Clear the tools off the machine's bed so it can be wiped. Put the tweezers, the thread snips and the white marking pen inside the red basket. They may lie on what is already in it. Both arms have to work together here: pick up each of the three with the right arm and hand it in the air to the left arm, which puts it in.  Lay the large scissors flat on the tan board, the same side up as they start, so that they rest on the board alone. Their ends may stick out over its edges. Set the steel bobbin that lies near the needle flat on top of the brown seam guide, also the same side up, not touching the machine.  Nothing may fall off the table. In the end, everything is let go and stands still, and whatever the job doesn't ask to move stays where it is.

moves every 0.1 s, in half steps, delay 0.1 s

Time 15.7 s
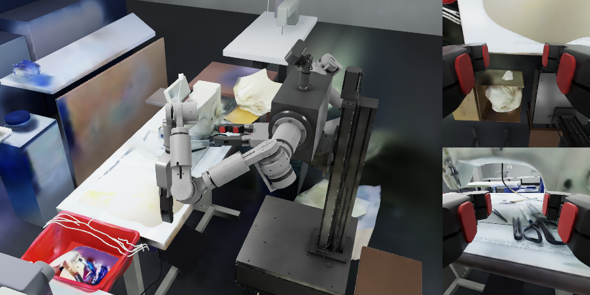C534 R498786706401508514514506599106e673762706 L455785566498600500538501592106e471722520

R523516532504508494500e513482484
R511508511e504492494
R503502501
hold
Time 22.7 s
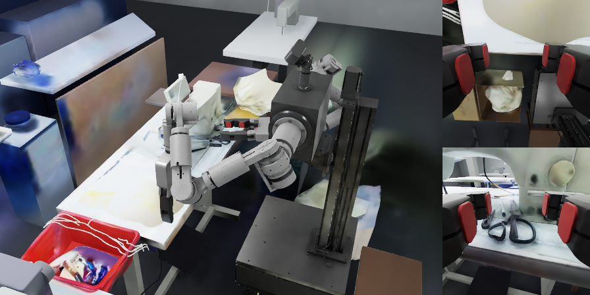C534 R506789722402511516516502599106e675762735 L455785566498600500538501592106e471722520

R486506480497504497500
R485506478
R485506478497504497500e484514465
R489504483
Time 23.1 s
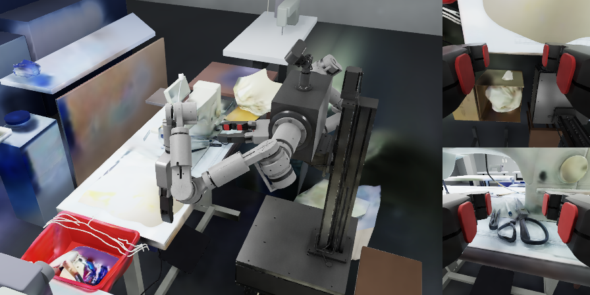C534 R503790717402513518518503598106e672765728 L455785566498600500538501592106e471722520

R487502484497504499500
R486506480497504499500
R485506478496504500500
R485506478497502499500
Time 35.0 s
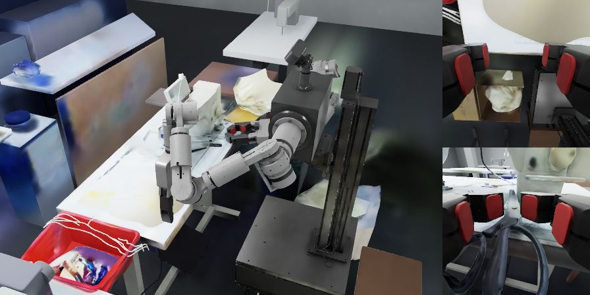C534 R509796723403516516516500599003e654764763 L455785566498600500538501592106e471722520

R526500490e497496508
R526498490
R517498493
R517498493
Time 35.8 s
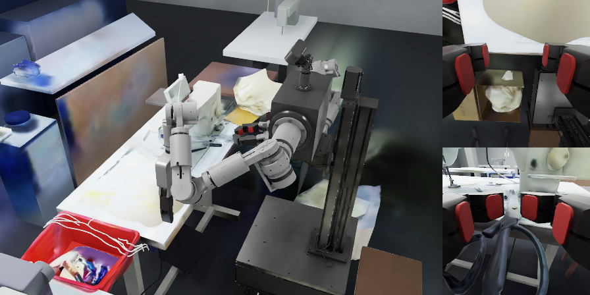C534 R519796720403517515516500599003e657763763 L455785566498600500538501592106e471722520

R519498493499500503497
R517496493
R515496494
R513498495
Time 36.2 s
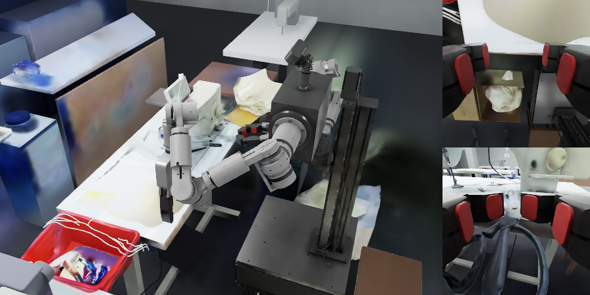C534 R523795718402516516516500599003e657762763 L455785566498600500538501592106e471722520

R513498495
R509474496500500506497
R506452498501500513497e491502506
R504468499501500508497e491502504
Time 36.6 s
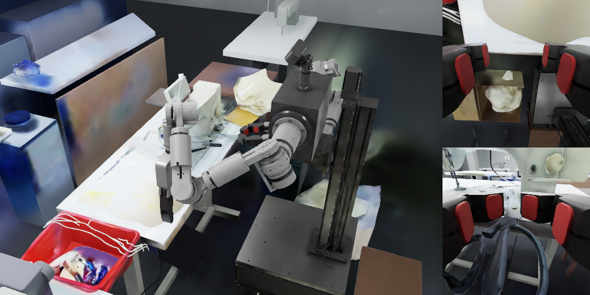C534 R525792717402513516516500599003e658762763 L455785566498600500538501592106e471722520

R502492499
hold
hold
R501496502e505500496
R503488507497504503497e520498486
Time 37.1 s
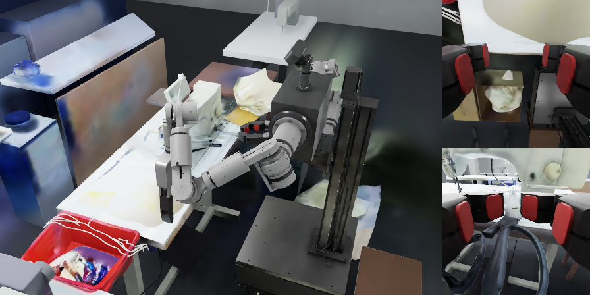C534 R526789717402511515516500599003e658762763 L455785566498600500538501592106e471722520

R503480514493508505497e536496471
R509478522491510506497e551488460
R516476528494512507497e561480454
R521478531498512505497e567474447
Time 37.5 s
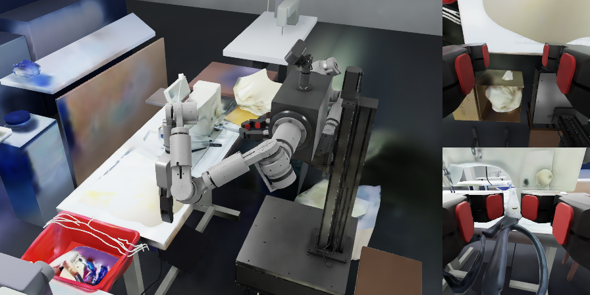C534 R527785720402508520520505598003e664760759 L455785566498600500538501592106e471722520

R526482533500510504497e568464449
R530488531503508501497e565458453
R530496522506506498497e558456456
R526496518508504499497e547460460
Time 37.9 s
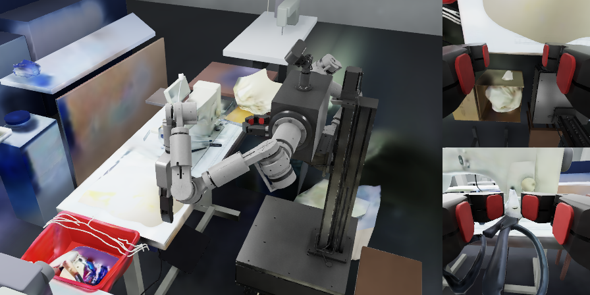C534 R532781728404505528528505596003e679752748 L455785566498600500538501592106e471722520

R523502508507502497497e534466471
R513500506e519478484
R505502502e507490497
hold
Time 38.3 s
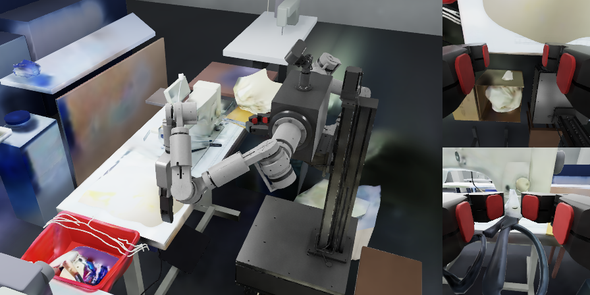C534 R536782730405506530530501595003e686746742 L455785566498600500538501592106e471722520

hold
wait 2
R498504527500506500497e496504501
R494518588501520497497e488520498
R497534650500536496497e477534496
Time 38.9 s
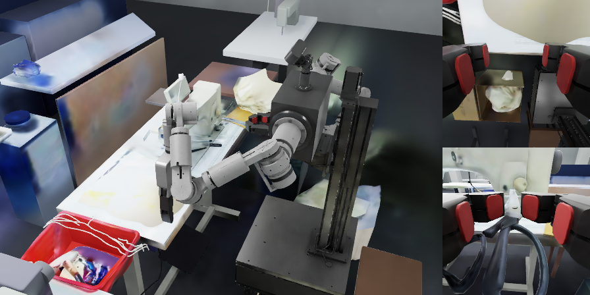C534 R536782734406506533533500594003e685748742 L455785566498600500538501592106e471722520

R504544673496542495497e469542493
R512548655495538493497e472538494
R511534599496526495497e480526497
R504512537497510497497e491512499
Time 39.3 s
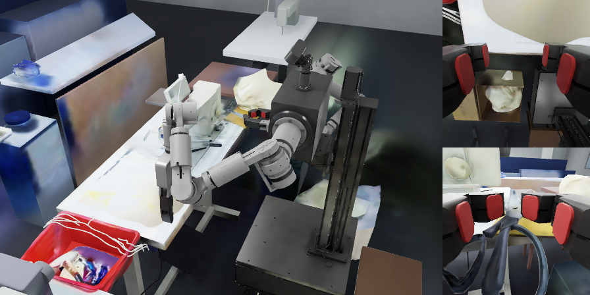C534 R537791766419511557557500582003e680755741 L455785566498600500538501592106e471722520

R502502506
hold
hold
hold
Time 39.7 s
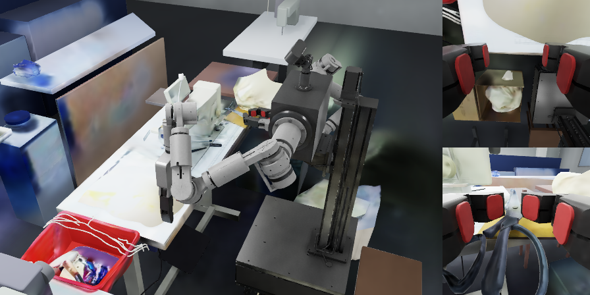C534 R537792769420511559560500580003e679756741 L455785566498600500538501592106e471722520

R490500508
R480502514
R476502516
R480500514
R481502516e480514519
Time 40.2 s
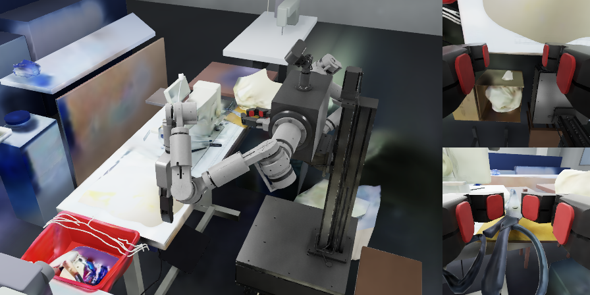C534 R534793771420512559560500580003e677757742 L455785566498600500538501592106e471722520

R479502517e477516522
R477500518
R476502516
R476502516503500501497
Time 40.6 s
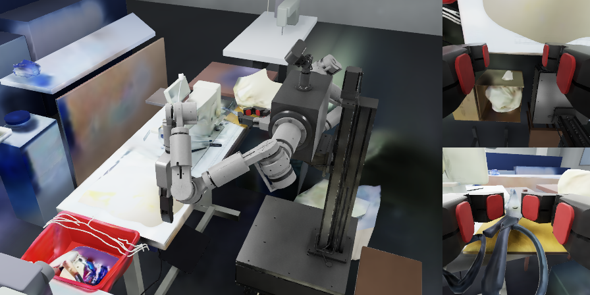C534 R529793775420512559560500580003e674760745 L455785566498600500538501592106e471722520

R484500513
R487510510499500498497e481508518
R485518510e480508521
R488514509497500497497
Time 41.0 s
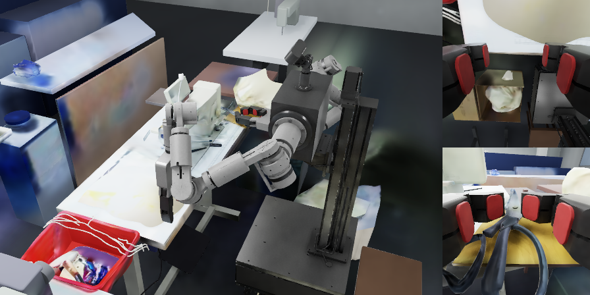C534 R526794778420512559560500580003e671762747 L455785566498600500538501592106e471722520

R493514505
R496518501499500496497
R498510501
Re495500509
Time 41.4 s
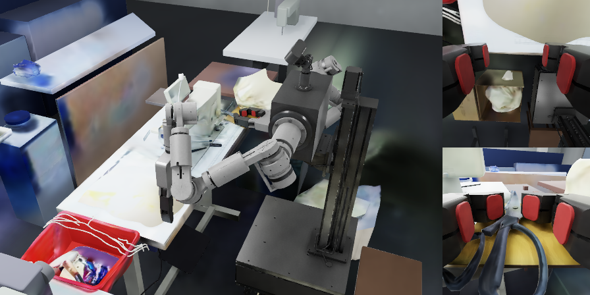C534 R524797779421515559560500580003e669763749 L455785566498600500538501592106e471722520

R500496500500500500540e492500512
R500494500500500500540
R500494500500500500540
R500494500500500500523
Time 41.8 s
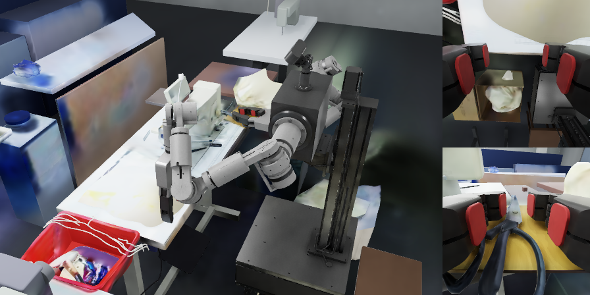C534 R524796780421514560560499580055e668763750 L455785566498600500538501592106e471722520

R510484492501500504509
R521474483505500507500
R523480482504500505510e503492507
R522488485501500502513e500494511
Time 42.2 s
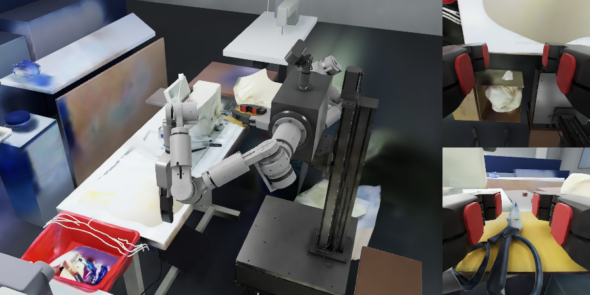C534 R526791778420510560560500580066e669762749 L455785566498600500538501592106e471722520

R522494485
R518494486
R516494487503500501500
R515496488
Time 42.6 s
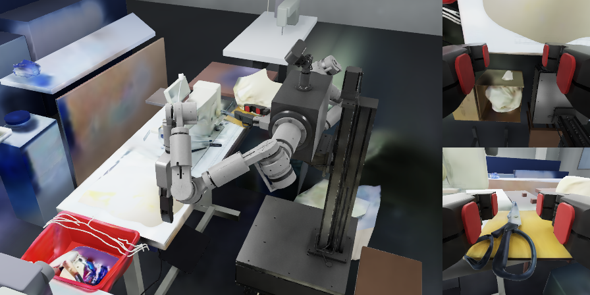C534 R531790775420509560560500580080e670761750 L455785566498600500538501592106e471722520

R513494490e496498510
R512496491500500500505e494498513
R510496492
R507498495
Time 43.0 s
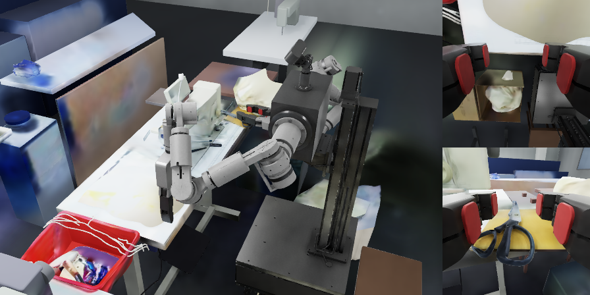C534 R534789772420509560560500580078e671760751 L455785566498600500538501592106e471722520

R507476495504500505529
R507452495506500510528
R503468497505500507507e494500511
R502492499e491502510
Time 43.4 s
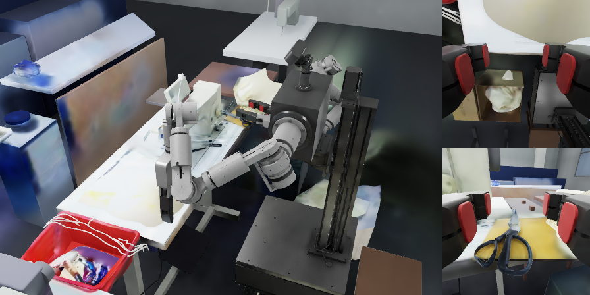C534 R535783772420503560560500580106e671760751 L455785566498600500538501592106e471722520

hold
hold
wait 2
R486506486497494499500e495502504
R451518446497482497500e484508509
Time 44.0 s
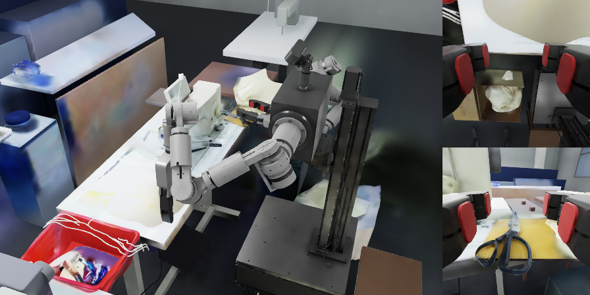C534 R535782771420503560560500580106e670760752 L455785566498600500538501592106e471722520

R411528395496468495500e470518512
R389530350495456493500e458522519
R390528320494450491500e453522523
R404520308497446493500e451520524
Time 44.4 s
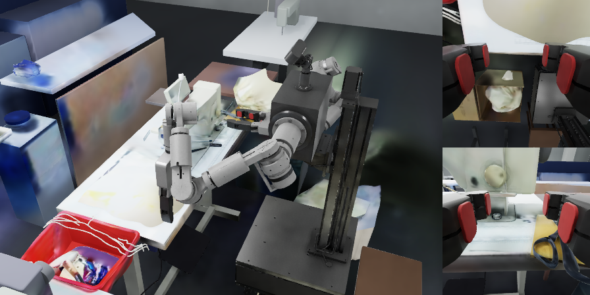C534 R516788746407509537537500593106e664763755 L455785566498600500538501592106e471722520

R430514319500450496500e458514523
R457508349501460497500e464510517
R479500409500476500500e477506511
R492502464500490500500e491500506
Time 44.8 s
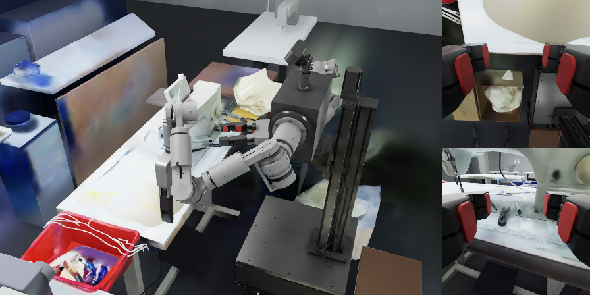C534 R503791713401512507507500600106e656766759 L455785566498600500538501592106e471722520

R498500494
hold
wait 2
R490508497500500496460
R482514492499500492460
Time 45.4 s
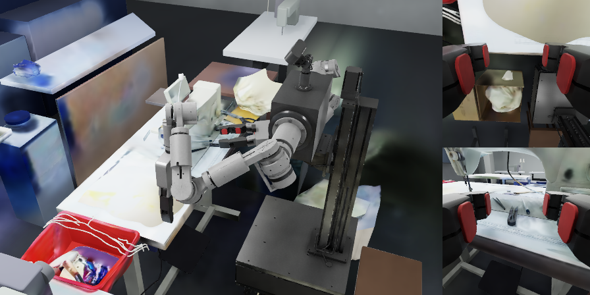C534 R502792708401513502502500600082e654767759 L455785566498600500538501592106e471722520

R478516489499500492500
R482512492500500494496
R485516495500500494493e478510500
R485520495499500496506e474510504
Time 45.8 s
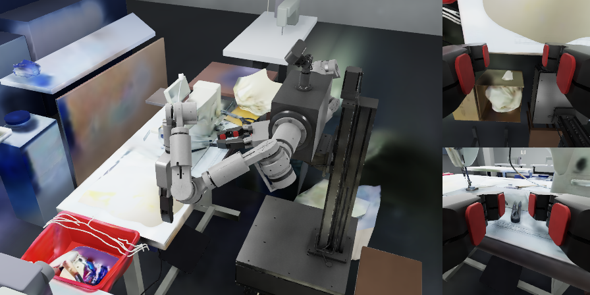C534 R499795706402518502502500600054e653769756 L455785566498600500538501592106e471722520

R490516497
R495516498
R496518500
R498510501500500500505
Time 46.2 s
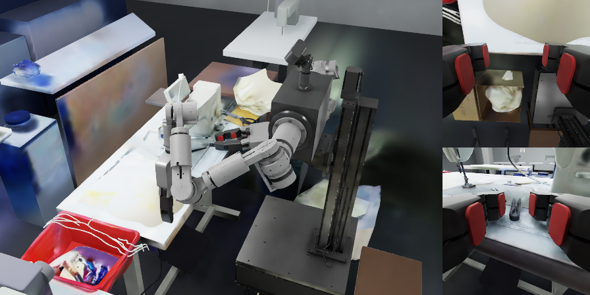C534 R496798707402519502502501600059e649770757 L455785566498600500538501592106e471722520

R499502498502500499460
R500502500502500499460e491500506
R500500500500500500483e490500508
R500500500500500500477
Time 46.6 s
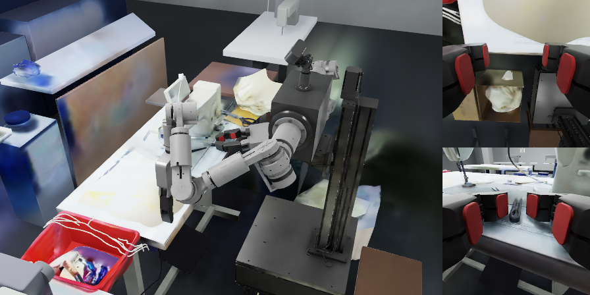C534 R496799706402519502502500600018e648771757 L455785566498600500538501592106e471722520

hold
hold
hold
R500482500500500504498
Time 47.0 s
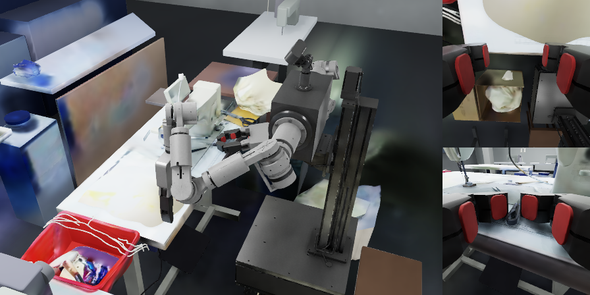C534 R496799706402519502502500600003e648771757 L455785566498600500538501592106e471722520

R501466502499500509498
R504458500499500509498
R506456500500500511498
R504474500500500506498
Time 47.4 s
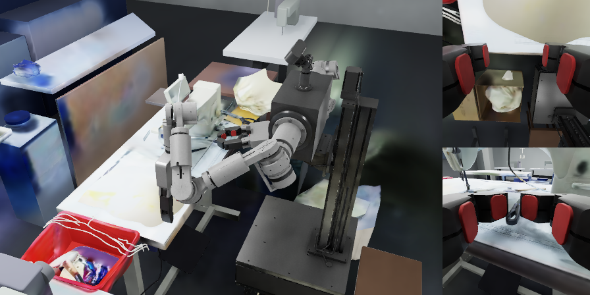C534 R496792707401514502502501600003e648770758 L455785566498600500538501592106e471722520

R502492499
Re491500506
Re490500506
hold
